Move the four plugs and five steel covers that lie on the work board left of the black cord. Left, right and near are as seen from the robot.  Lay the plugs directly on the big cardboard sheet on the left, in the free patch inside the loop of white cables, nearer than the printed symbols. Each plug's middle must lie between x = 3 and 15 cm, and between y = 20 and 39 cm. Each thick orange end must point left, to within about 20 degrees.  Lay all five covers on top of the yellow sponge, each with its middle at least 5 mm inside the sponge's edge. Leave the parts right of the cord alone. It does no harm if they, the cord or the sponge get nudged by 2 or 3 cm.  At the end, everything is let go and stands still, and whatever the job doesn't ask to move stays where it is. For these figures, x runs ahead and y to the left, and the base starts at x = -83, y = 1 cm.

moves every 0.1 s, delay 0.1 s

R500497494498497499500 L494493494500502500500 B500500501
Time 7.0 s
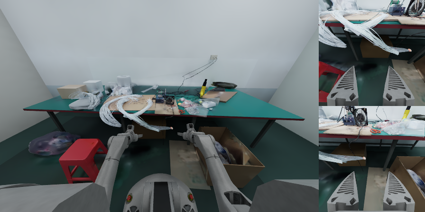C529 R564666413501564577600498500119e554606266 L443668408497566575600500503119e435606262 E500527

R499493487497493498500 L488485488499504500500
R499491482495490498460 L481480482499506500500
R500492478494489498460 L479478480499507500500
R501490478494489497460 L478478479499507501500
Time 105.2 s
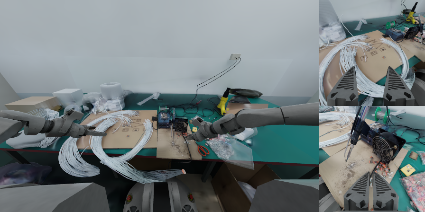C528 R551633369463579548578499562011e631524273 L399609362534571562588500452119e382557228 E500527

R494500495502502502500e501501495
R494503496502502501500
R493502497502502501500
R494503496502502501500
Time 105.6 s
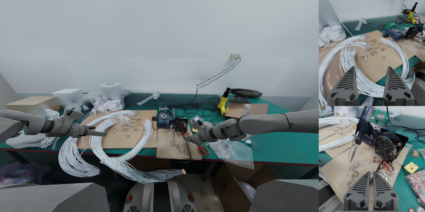C528 R549634367463577551580499560011e632526270 L399609362534571562588500452119e382557228 E500527

R495505494
R496505494501501501500
R498504496
R499504497
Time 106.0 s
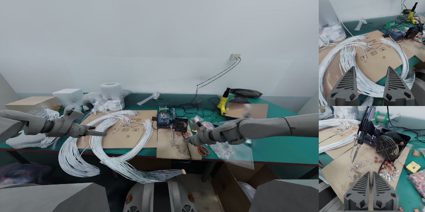C528 R548635366462576553581500558011e632527269 L399609362534571562588500452119e382557228 E500527

R500504499
R500504500
R501504500
R502503502
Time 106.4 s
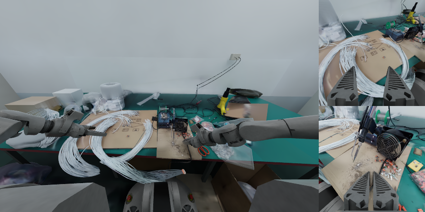C528 R547637365462576552581501558011e632527269 L399609362534571562588500452119e382557228 E500527

R502502502
R502501502
R502500502
R502500502
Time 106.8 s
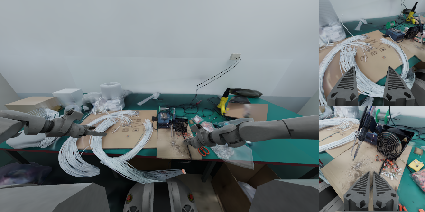C528 R547637365462576552581501558011e632527269 L399609362534571562588500452119e382557228 E500527

R502499502
R501500502
R501500501
hold
hold
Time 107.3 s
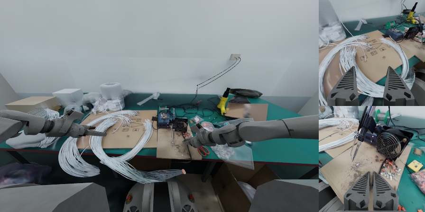C528 R547637365462576553581500558011e632527269 L399609362534571562588500452119e382557228 E500527

hold
R502501500
R503502500
R504502499
R503501498
R503500499
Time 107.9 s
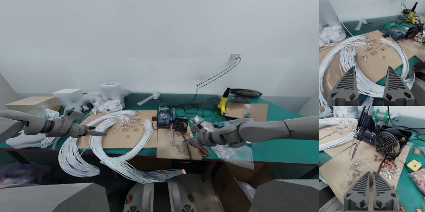C528 R549637365463576553581500558011e632528268 L399609362534571562588500452119e382557228 E500527

R503500499
R503501499
R503500500
R502500499
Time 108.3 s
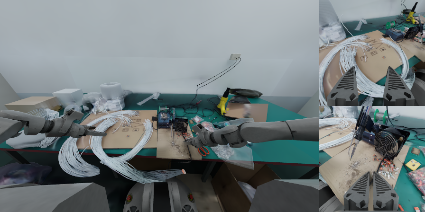C528 R550637366463576553581500558011e632528267 L399609362534571562588500452119e382557228 E500527

hold
hold
hold
hold
hold
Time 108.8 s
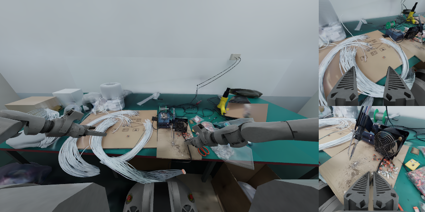C528 R550637365462576553581500558011e632528267 L399609362534571562588500452119e382557228 E500527

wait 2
R499501500499502500500
R499501500499504500500
R499502500500503500500
R497502499
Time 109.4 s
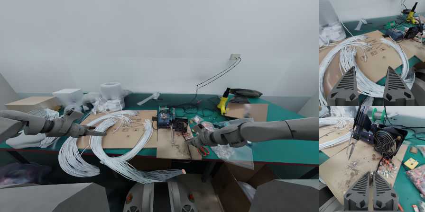C528 R551638366464576554583500556011e632528268 L399609362534571562588500452119e382557228 E500527

R498502499
R499502499
R499502499
R499502500
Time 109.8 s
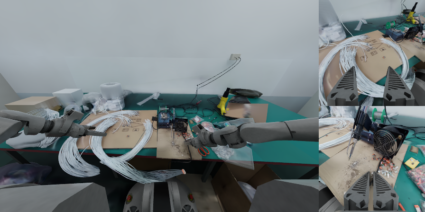C528 R550638365464576554583500556011e632528268 L399609362534571562588500452119e382557228 E500527

hold
R500502500
hold
hold
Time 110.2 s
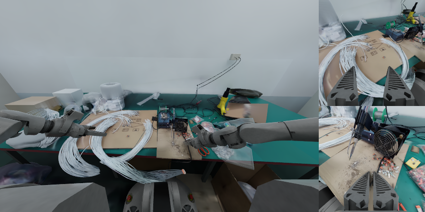C528 R550639365464576554583500556011e632528268 L399609362534571562588500452119e382557228 E500527

hold
hold
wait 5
R501501500500501500495
R501501500500501500495
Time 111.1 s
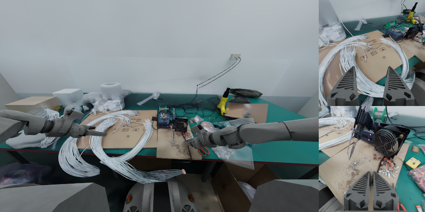C528 R550639365464576554583500555005e632528269 L399609362534571562588500452119e382557228 E500527

R499501499499500500495
hold
hold
hold
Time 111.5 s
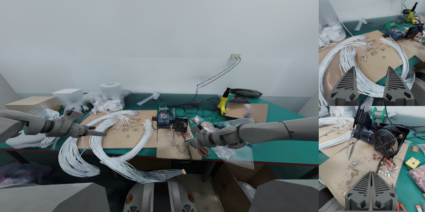C528 R550639365464576554583500555002e632528269 L399609362534571562588500452119e382557228 E500527

R500499500500500500508
R500497500
R498496500
R496495500
R495493500
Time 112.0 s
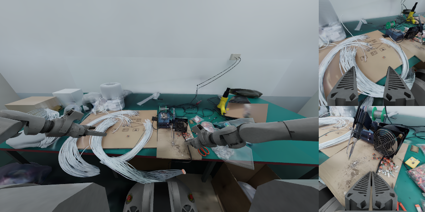C528 R550639365465577553584500555002e632528269 L399609362534571562588500452119e382557228 E500527

R495491502
R495489502
R496487502
R497489503
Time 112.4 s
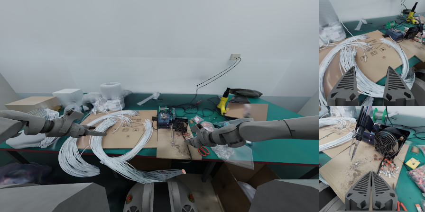C528 R548636365465577553583500555002e632528268 L399609362534571562588500452119e382557228 E500527

R498494502
R499497501
R499498501
R499498501
R499498501
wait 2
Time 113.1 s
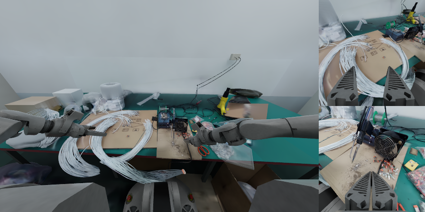C528 R548634366465577554583500555002e632527268 L399609362534571562588500452119e382557228 E500527

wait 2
R503495503500499500506
R505490506500497500500
R515490517499493500500
R524493527499491499500
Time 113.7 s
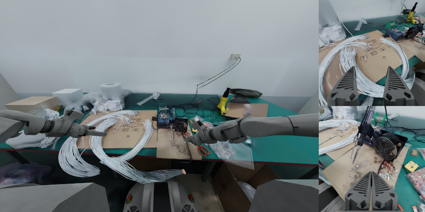C528 R549632367461577550580502559002e632526268 L399609362534571562588500452119e382557228 E500527

R520496522501494498500
R518500520501493498500
R520502524500490499500
R518502519500494499500
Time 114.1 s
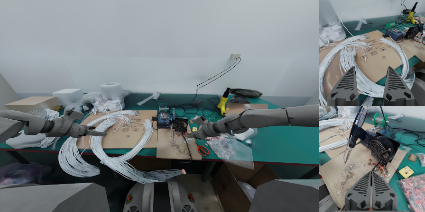C528 R557631377457577546573501568002e631523273 L399609362534571562588500452119e382557228 E500527

R518505517500494499500
R520504522500490500500
R516504517500493499500
R516504516500493499500
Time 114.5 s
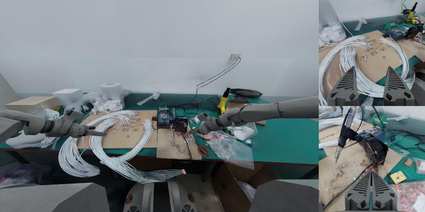C528 R564632384453578542567500574002e629521280 L399609362534571562588500452119e382557228 E500527

R519501522500490500500
R517503518500493499500
R516505515500493499500
R518502521500490500500
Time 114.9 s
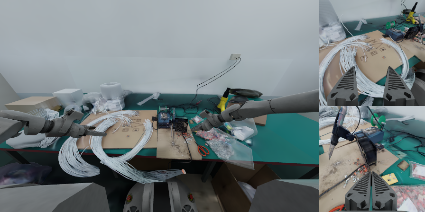C528 R569631392448577537559501581002e626522287 L399609362534571562588500452119e382557228 E500527

R515503517500493500500
R513508512500493500500
R512506514500493501500
R514507516500493500500
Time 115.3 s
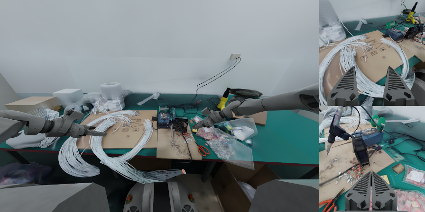C528 R576630400444576532550500586002e621526295 L399609362534571562588500452119e382557228 E500527

R508509507499496500500
R505512504500497500500
R503512503500497500500
R503512503
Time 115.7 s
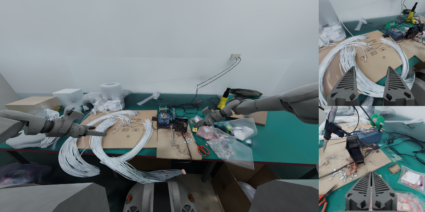C528 R579633404443576530546500589002e617533300 L399609362534571562588500452119e382557228 E500527

R501510501499498500500
R500508500
R499508499
R499508498
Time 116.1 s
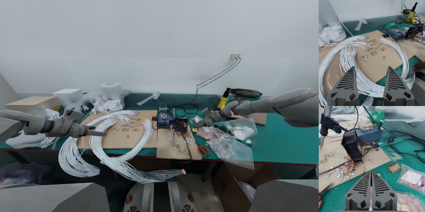C528 R579636404443577529545500589002e614537302 L399609362534571562588500452119e382557228 E500527

R499506498
R499505498
R498505499
R498504499
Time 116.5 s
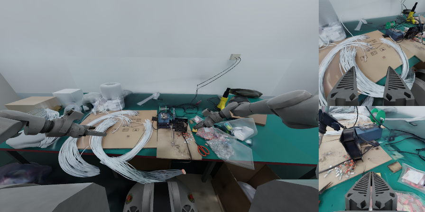C528 R579638404443577529545500589002e614538302 L399609362534571562588500452119e382557228 E500527

R499503498
R499501498
R499501499
hold
R498501499
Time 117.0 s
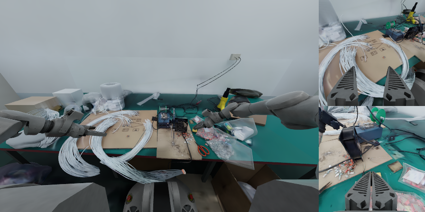C528 R579639404443577529545500589002e613539302 L399609362534571562588500452119e382557228 E500527

hold
hold
R500500499500500500514
R500500499500500500509
R500500500500500500505
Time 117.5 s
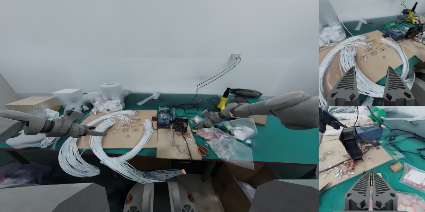C528 R579639404442577528545501589010e613539302 L399609362534571562588500452119e382557228 E500527

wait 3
R501497501
R501495500
R501490500
R501488499
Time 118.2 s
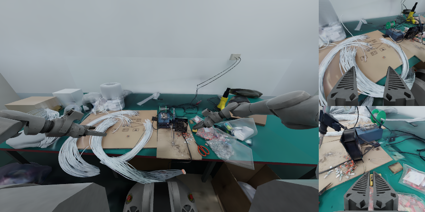C528 R578637404442576528544501590010e614537302 L399609362534571562588500452119e382557228 E500527

R499484496500498499500
R496482491500496498500
R489484483500493498500
R484485476500491497500
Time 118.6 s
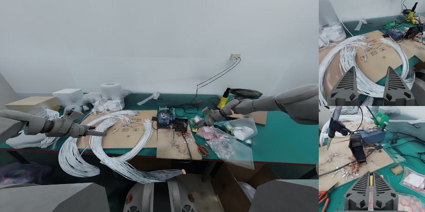C528 R576632399442578524539500592010e617531300 L399609362534571562588500452119e382557228 E500527

R483488475500490497500
R481489476501490498500
R479494474500489498500
R479495475500489498500
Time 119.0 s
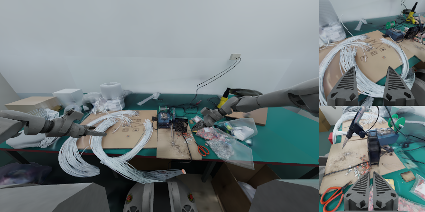C528 R569629388442580515525500597010e620524298 L399609362534571562588500452119e382557228 E500527

R478497476500489498500
R476500475500488498500
R477501476500488498500
R476504477500489499500
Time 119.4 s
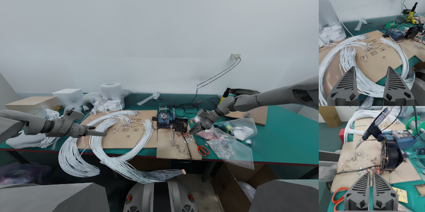C528 R560629377442581505509500600010e620521297 L399609362534571562588500452119e382557228 E500527

R478506479500490500500
R481507482500491500500
R485507485500492499500
R489511487500494499500
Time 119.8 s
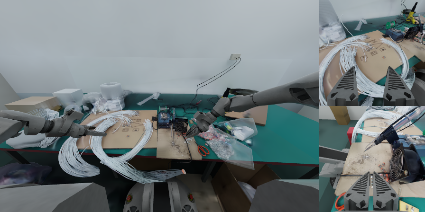C528 R553630371442581499497499600010e619520298 L399609362534571562588500452119e382557228 E500527

R492512490500496499500
R494512492
R496510493499498500500
R497509494
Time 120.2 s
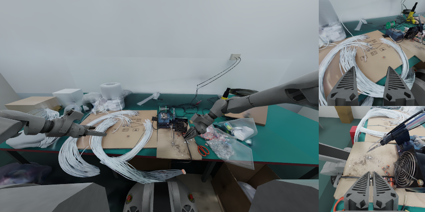C528 R550634368442582497494499600010e618521300 L399609362534571562588500452119e382557228 E500527

R498508495499498500500
R498505497
R500505497
R500505498
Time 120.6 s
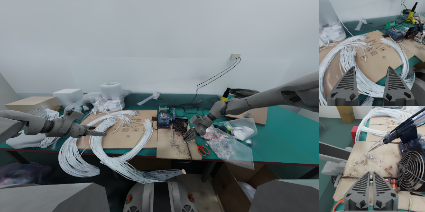C528 R549636367442581495492500600010e617522300 L399609362534571562588500452119e382557228 E500527

R501505499
R501505499
R501504499
R500503500
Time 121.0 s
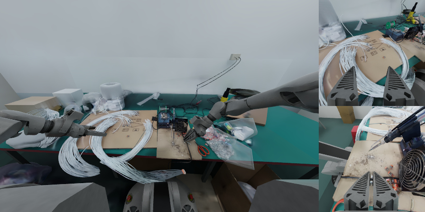C528 R549637366442581495492501600010e617523301 L399609362534571562588500452119e382557228 E500527

R500502501
hold
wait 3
R500501501501501499500
R500503501
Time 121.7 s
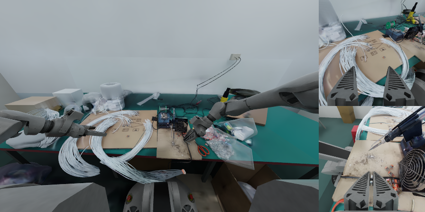C528 R549638367442582496492500600010e617523301 L399609362534571562588500452119e382557228 E500527

R500503500
R501504500
R501504500
R502503499
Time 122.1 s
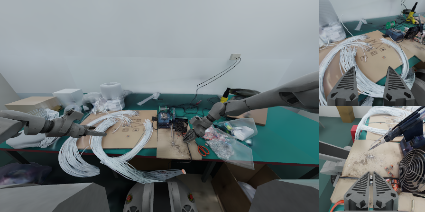C528 R549638367443582496492500600010e617523301 L399609362534571562588500452119e382557228 E500527

R501502500
R501502500
R501502500
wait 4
R500501499
R500502499
hold
hold
hold
R500502499
R500502499499500500495
R500502499499500500495
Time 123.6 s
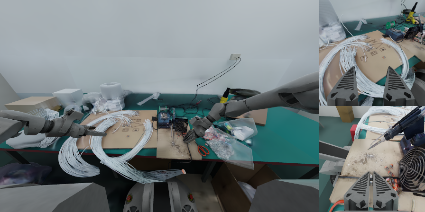C528 R549639367443582496492500600006e617523301 L399609362534571562588500452119e382557228 E500527

R500502501500501500495
R500500502
hold
hold
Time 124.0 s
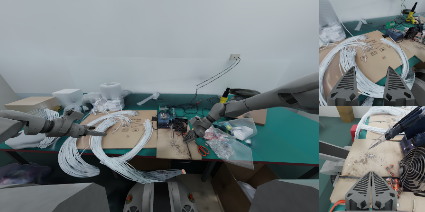C528 R549639367442582496492499600002e617523301 L399609362534571562588500452119e382557228 E500527

R501498500499500500508
R501496499
R500493499
R499491501
R499488500
